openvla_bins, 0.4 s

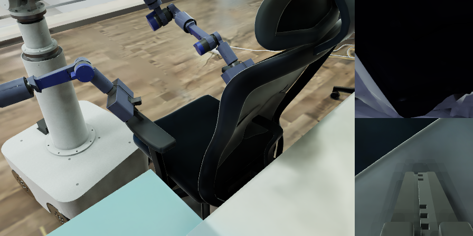R -139 -3 1047, 58 58 57, 11 64 -76, 0. L 304 -74 1055, 53 84 -10, -76 42 -50, 43. Camera 1353, 0 -77 -64

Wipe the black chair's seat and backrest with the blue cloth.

128 128 128 128 128 128 0 136 98 83 128 128 128 93
